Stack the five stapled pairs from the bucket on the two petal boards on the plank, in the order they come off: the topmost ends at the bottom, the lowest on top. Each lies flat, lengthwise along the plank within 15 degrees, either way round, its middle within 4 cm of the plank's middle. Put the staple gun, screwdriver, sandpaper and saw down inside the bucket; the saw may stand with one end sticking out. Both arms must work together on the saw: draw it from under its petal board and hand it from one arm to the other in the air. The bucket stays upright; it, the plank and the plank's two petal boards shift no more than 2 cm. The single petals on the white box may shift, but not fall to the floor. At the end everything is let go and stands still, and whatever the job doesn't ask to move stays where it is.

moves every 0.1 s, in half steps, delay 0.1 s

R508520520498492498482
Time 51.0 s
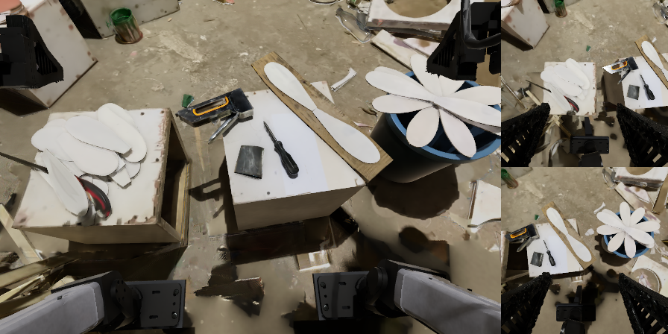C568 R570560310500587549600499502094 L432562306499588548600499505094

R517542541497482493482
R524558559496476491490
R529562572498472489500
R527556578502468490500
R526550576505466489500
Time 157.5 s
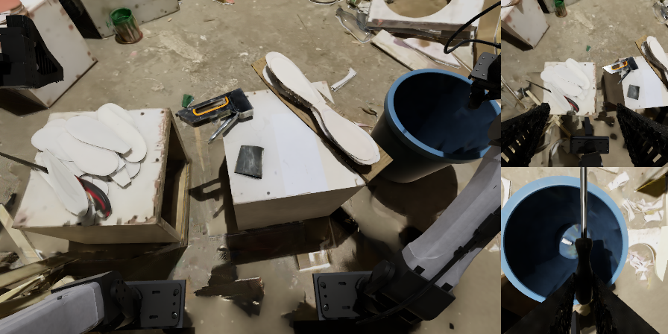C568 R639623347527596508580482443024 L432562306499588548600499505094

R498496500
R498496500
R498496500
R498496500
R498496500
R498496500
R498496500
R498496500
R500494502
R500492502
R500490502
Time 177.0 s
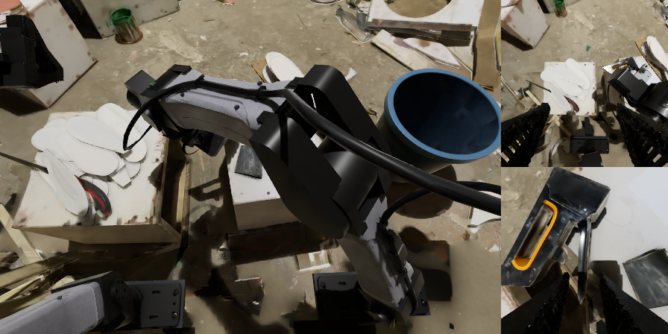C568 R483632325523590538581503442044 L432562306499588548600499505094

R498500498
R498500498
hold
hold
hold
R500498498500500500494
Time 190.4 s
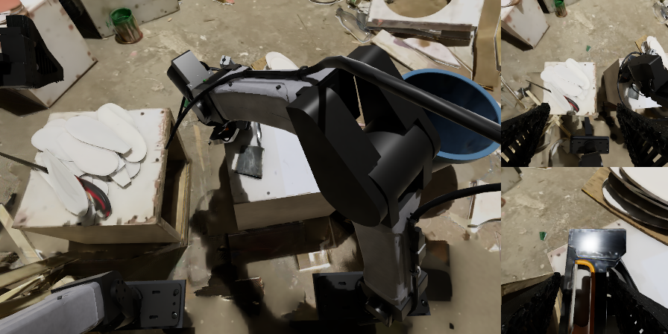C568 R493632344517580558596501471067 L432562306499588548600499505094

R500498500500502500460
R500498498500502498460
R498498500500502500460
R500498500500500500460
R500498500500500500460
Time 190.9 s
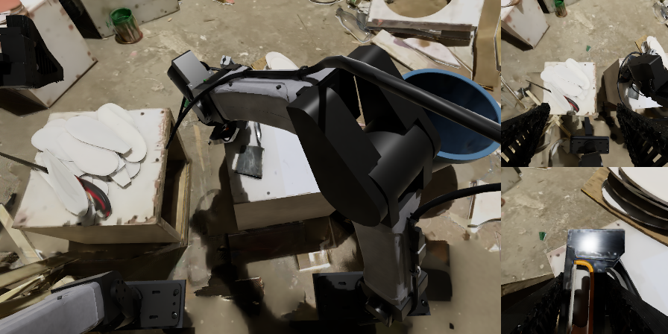C568 R493632344517580558596501471053 L432562306499588548600499505094

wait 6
R498460500
R498422500
R498384500
R499352504
R497358514511502505490
R512348521517504506490
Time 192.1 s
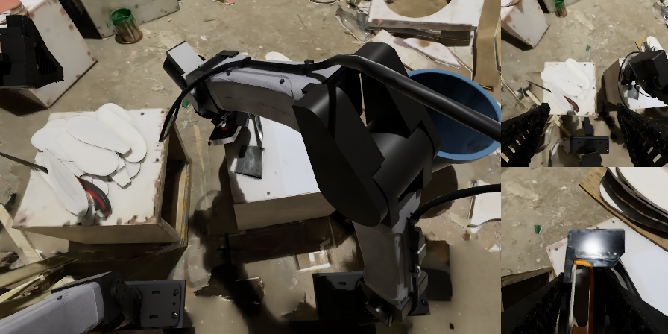C568 R493628342519584551596495472053 L432562306499588548600499505094

R528342521521504507490
R529352519521504507490
R521362523524504510490
R537368529526508512490
R556374531524514512490
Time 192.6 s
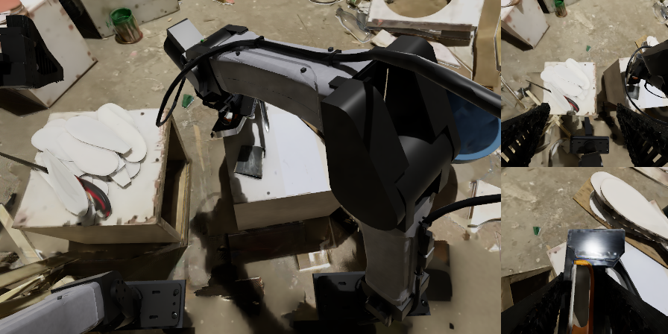C568 R497620342520585549595494470053 L432562306499588548600499505094

R559380530524514512490
R578392526523516509490
R585408521523516509490
R592420519521514509490
R565420523523510509490
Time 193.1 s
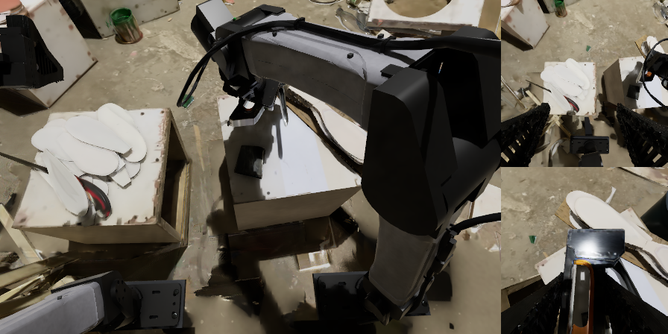C568 R510616344523586546592496461053 L432562306499588548600499505094

R560418532526510510490
R559414536530510513490
R572416535530510513490
R559414536530510511490
R563416539531510509490
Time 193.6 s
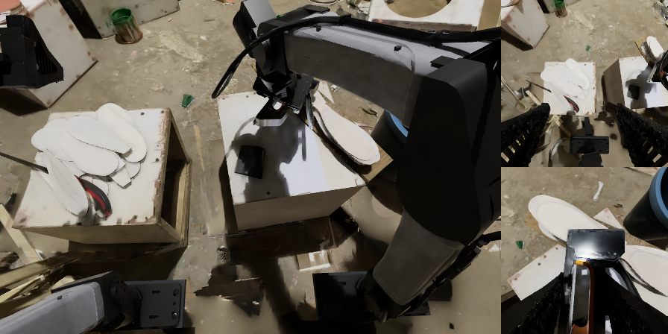C568 R525617344526587541588496453053 L432562306499588548600499505094

R563418541532510511490
R573422539530510511490
R561420538531508509490
R564418541533510508490
R563420541533508508490
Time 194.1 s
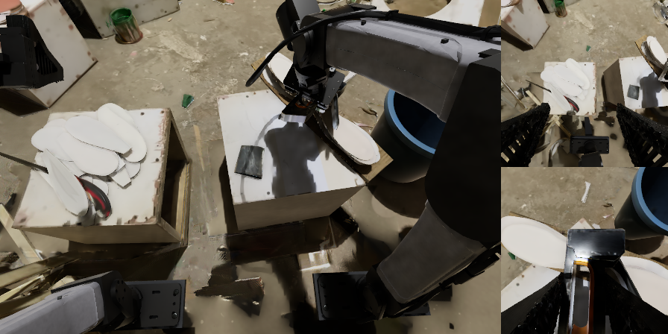C568 R540618345528588538583498445053 L432562306499588548600499505094

R572420543533510508490
R560418542532508505490
R566418544532508505490
R566420544534508506490
R576422544534510506490
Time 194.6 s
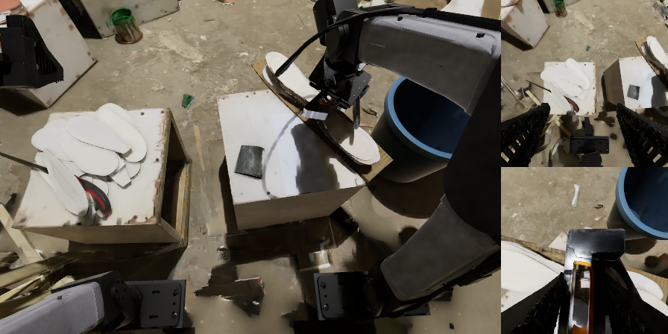C568 R553618347528589535579500438053 L432562306499588548600499505094

R564420541534508504490
R566418544533508501490
R566420546533506501490
R575422548533508501490
R565420548533508499490
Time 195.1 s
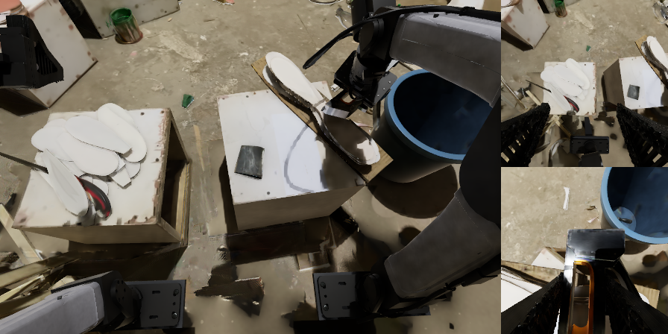C568 R567619347528590533573502432053 L432562306499588548600499505094

R570422551533508499490
R571424557533506499490
R580426561533508499490
R572424563533506497490
R575430566532508495490
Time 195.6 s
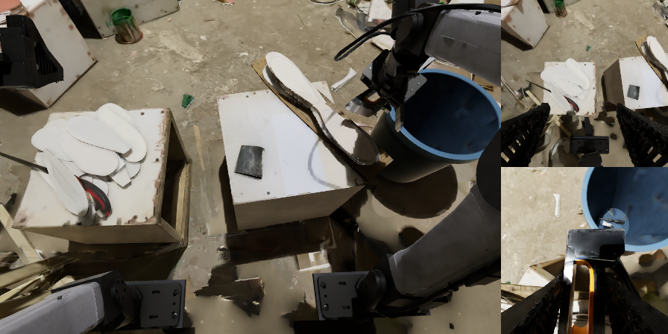C568 R581619347528591531566505425053 L432562306499588548600499505094

R576438564530506496490
R585440567528508496490
R575438560528506494490
R579436557528508494490
R579436557526506494490
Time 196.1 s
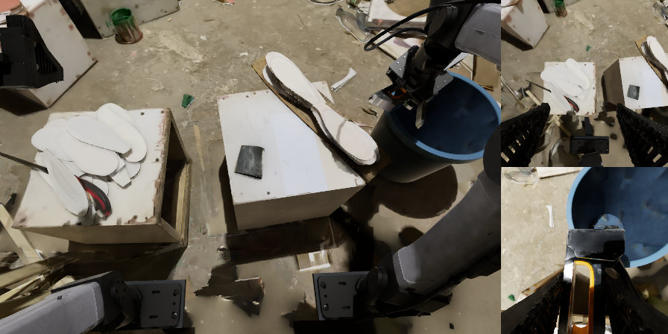C568 R595620350529591529560507420053 L432562306499588548600499505094

R591438562526508496490
R576438552524506493490
R579440542522508495490
R579442540520508494490
R591442549520508494490
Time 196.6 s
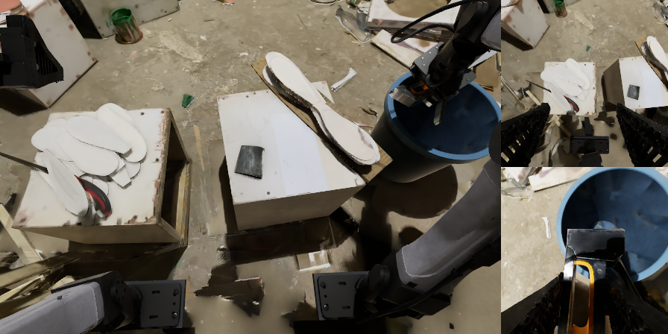C568 R609620353529591529553510416053 L432562306499588548600499505094

R578440544520506492490
R581440539520506492490
R582440537518508494490
R589442543518508494490
R579440540518506494490
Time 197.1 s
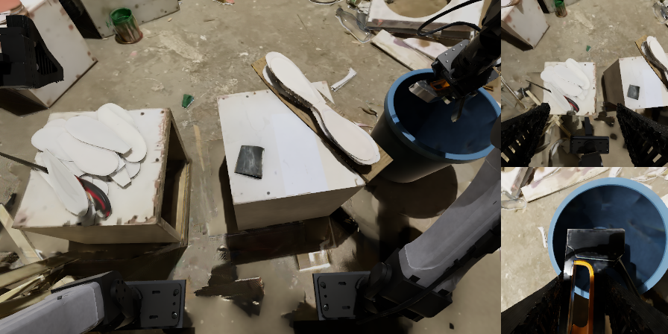C568 R623622356530592527546511412053 L432562306499588548600499505094

R571440532518506494490
R557440529516504493490
R552440532516502491490
R548440533516502491490
R544438531516500491490
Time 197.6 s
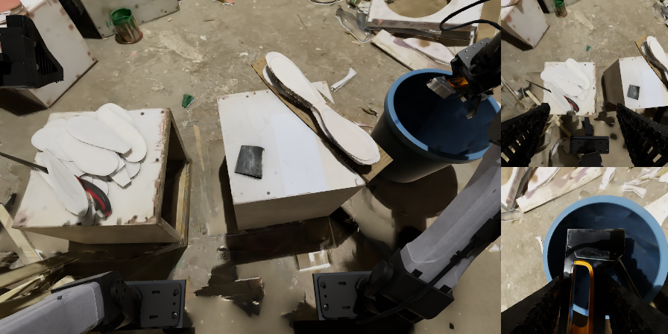C568 R634623358530592525540512409053 L432562306499588548600499505094

R541436528516500491490
R539436527519500490490
R537436527517500489490
R537436529517500489490
R537436529519500490490
